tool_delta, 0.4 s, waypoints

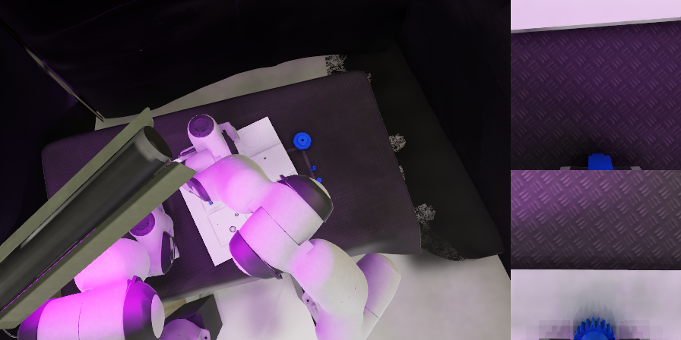R -143 1228 323, 0 100 0, 90 0 45, 24. L -284 1227 66, 0 100 -1, 37 -1 -93, 12. Camera 1257, 0 98 21, 100 0 0

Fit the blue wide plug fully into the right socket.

R499501477500500500504 L506499459500500492488
